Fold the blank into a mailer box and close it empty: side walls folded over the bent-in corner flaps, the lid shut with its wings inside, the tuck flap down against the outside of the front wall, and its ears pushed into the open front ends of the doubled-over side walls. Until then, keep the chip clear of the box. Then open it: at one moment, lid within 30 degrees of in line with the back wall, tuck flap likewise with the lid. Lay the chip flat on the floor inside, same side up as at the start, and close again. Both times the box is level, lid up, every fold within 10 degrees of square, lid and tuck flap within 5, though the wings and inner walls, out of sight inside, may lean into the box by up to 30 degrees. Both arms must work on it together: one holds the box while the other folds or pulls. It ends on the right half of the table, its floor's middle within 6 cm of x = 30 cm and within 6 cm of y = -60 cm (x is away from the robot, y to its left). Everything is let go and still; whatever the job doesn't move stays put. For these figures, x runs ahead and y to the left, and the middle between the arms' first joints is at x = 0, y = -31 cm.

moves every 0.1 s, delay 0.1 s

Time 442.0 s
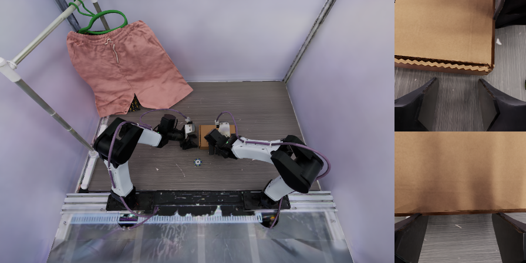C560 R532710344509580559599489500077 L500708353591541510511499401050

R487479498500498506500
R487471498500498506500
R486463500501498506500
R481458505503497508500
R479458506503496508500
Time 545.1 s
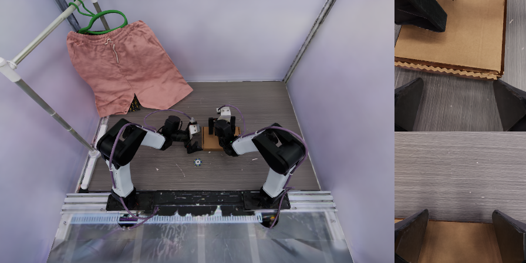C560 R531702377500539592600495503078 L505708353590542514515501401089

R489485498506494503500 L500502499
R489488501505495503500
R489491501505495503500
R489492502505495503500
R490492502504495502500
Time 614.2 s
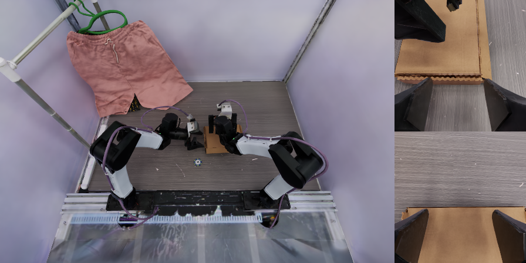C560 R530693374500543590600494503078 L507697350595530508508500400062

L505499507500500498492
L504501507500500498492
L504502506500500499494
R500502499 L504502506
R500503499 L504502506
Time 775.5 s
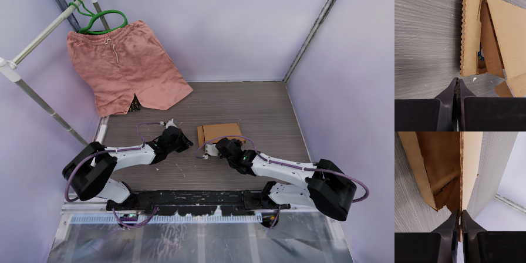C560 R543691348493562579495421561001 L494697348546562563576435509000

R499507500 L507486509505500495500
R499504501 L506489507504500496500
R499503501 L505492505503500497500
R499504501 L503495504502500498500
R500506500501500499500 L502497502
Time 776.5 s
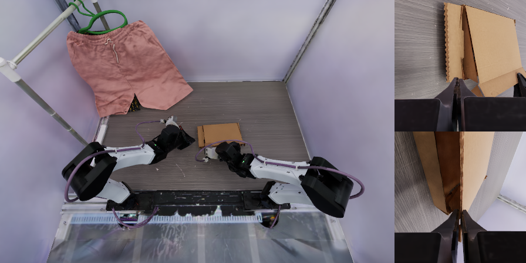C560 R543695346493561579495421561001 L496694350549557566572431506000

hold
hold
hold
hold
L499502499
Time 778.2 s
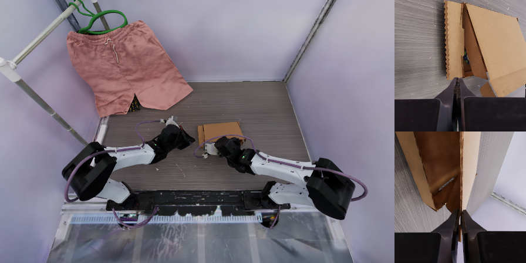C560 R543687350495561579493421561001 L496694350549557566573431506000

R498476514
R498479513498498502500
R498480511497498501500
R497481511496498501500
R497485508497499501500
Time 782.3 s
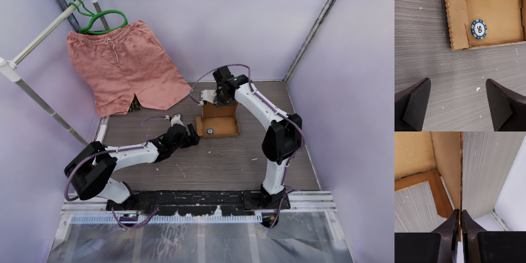C560 R539670392496589546493454588001 L495695352536561571589455493071

R502507496497499500500 L498501508508496524500
R501507495497500500500 L502501509505492523500
R501507496497500499500 L506501510504489523500
R502507496497500499500 L505502509503488523500
R502506496497500499500 L503502507503487522500
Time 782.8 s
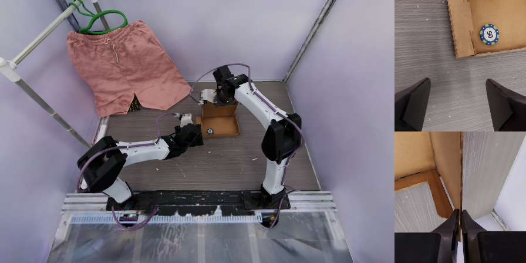C560 R539670392496589546493454588001 L499696355518563575598479494071

R501506496497500499500 L501503506503486522500
R501506496497500499500 L504501507504487520500
R501506496 L507500507504488518500
R501506496 L504498505504490514500
R501506496 L502499504504493510500
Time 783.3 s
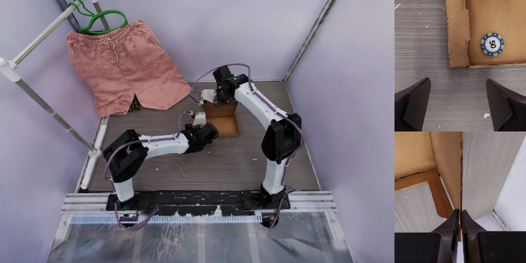C560 R539670392496589546493454588001 L505698358498564577600498504071

R501506496 L500499503503495507500
R501505496 L502499504503497504500
R501505497 L505499505503498503500
R501505497 L506499505503498502500
R501505497 L508499506504498501500
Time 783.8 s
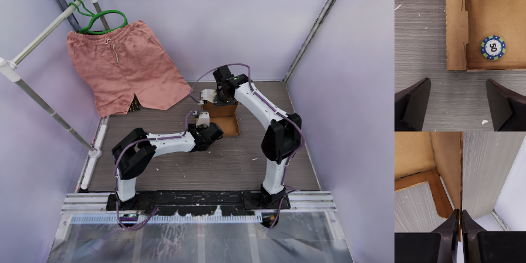C560 R539670392496589546493454588001 L505700359494564577600502506071

R501505497 L509498507504498501500
R501505497 L507497505504498501500
R501505497 L506495505504498500500
R501505498 L505493504504498500500
R501505497 L504493504504498500500
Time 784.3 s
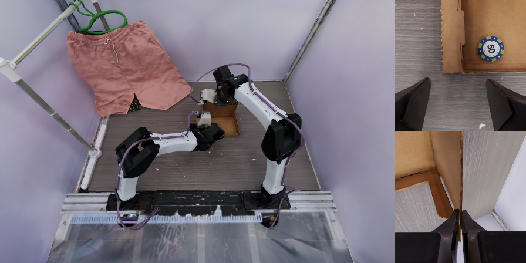C560 R539670392496589546493454588001 L506701360494564576600502506071

R501505497 L504493503504498500500
R501505498 L504493504504498500500
R501505497 L504494503504498500500
R501505498 L502496501
R501505497
R501505497
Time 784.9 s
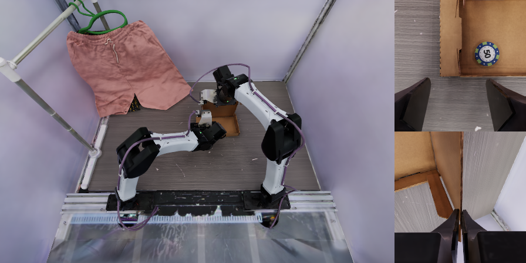C560 R539670392496589546493454588001 L507699361493561579600502508071

R501505498
R501505498
R501505497
R501505497
R501505498
R501505498
R501505498
R501505497
R501505498
R501504498 L500504506499501501500
R501503498 L500506513498502501500
R500502499 L500508513
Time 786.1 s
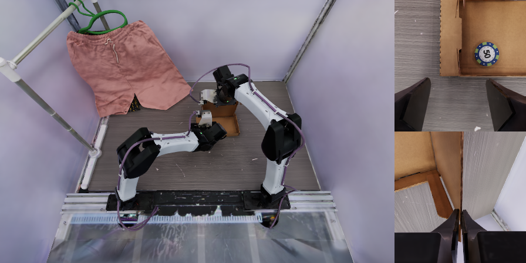C560 R539671392496589546493454589001 L507700361492561579600503508071

R500501500 L501507511499501499500
R500500500 L501506509
R500499501 L503506507
L502505505
R500499502 L500505504
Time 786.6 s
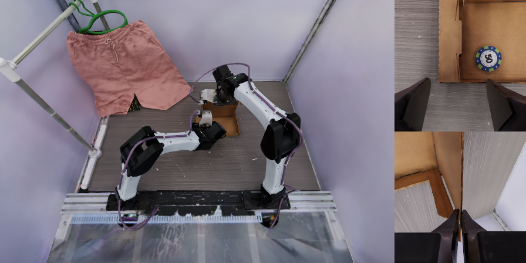C560 R539671391497590544492456590001 L508702363492561579600503509071

R499497506502500501500 L499504503
R499496510504500501500 L499504502
R498495515507500501500 L498504502
R498495519509500501500 L498505502498502501500
R497495524511500502500 L498504502
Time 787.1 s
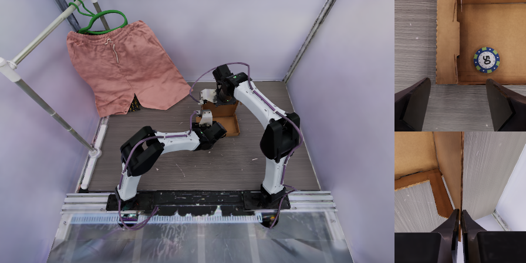C560 R539670392496590544493456589001 L508702364493561579600502508071

R497496528512500501500 L498504500
R497497529512500501500 L499504499
R497497529513500502500 L499503498
R497498528512500502500 L499503498
R497499525512501502500 L498502498
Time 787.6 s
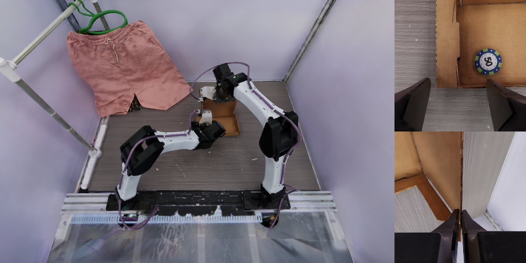C560 R538671399495585552492448585001 L508703364493562578600502507071

R497499521510501501500
R498499518510501501500
R498499516509501501500
R498500515509501501500
R499501513508501501500
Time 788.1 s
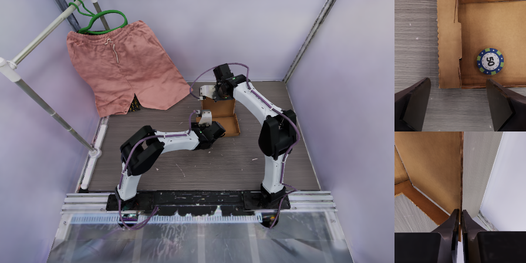C560 R538672404495582557492443582001 L507703364493562578600503507071

R499502513507501501500
R499502510506501501500
R500501507504502500500
R500500504503502500500
R500500503503502500500
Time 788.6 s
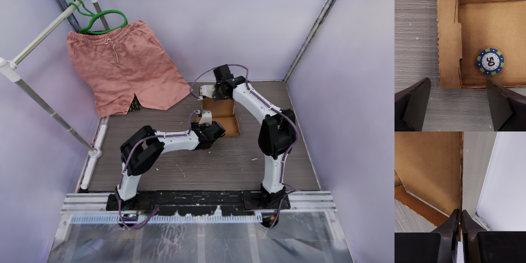C560 R538673406494580560492440580001 L507703364493562578600503507071

R500500502503501500500
R500500502
hold
hold
R501498499
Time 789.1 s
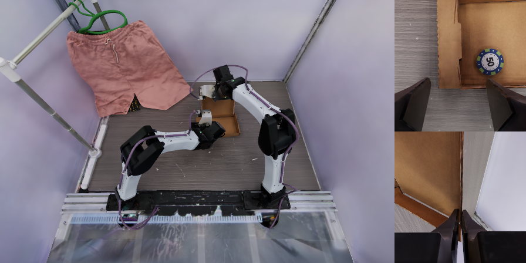C560 R538673407494579561493438578001 L507703364493562578600503507071

R501498498
R501498498
R501498498
R501498497
R501498497
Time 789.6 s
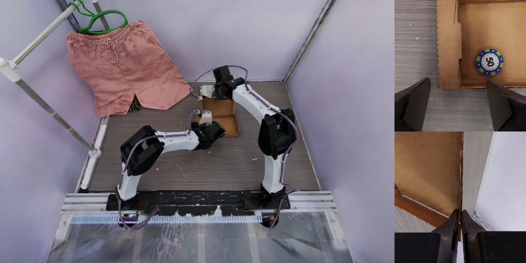C560 R538673408495578562493438578001 L507703364493562578600503507071

R501498497
R501498498
R501498498
R501498497
R501498498
R501498498
R501498499
R500498499
R500498500
hold
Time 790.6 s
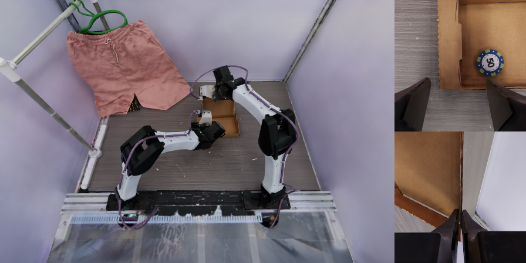C560 R538673407495579561493438579001 L507703364493562578600503507071

R500498501
R499498501
R499498501
R500498501 L500494499
R500498501 L499488498499501501500
L499488511499502500500
L500487523
R500498501 L503486530501502497500
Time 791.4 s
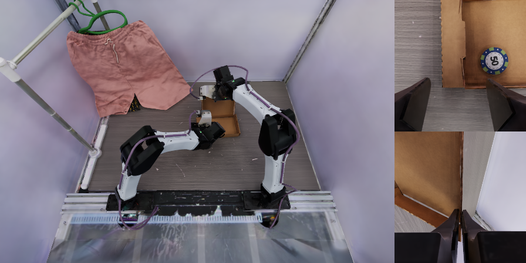C560 R538673407495579561493439579001 L505704364491563577600506507071

L506486532502502496500
L510490525501503496500
L513498519501504496500
L514502516500503496500
R499498501 L512506516500503497500
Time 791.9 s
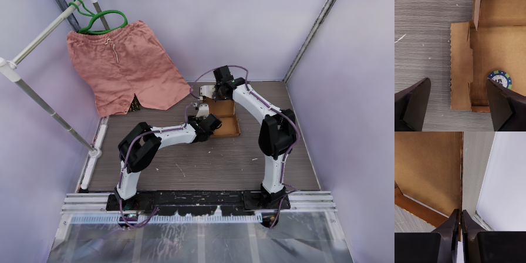C560 R538673407495579561493439579001 L503701372491562578600505508071

L512506516500502497500
L512504516501502496500
L512503517501502495500
L513501515501502495500
L512500513501502496500
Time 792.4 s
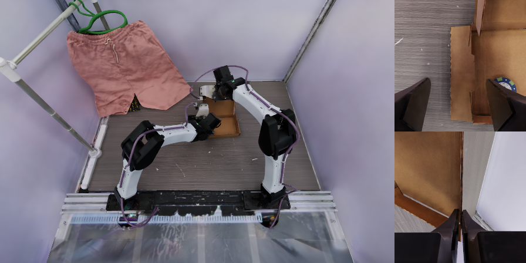C560 R538673407495579561493439579001 L502704375490563577599506508071

L512499510501502496500
L512498508501502496500
L512498508501502496500
L512498508501502496500
L512498508501502496500
L512498508501502496500
L511499507501502496500
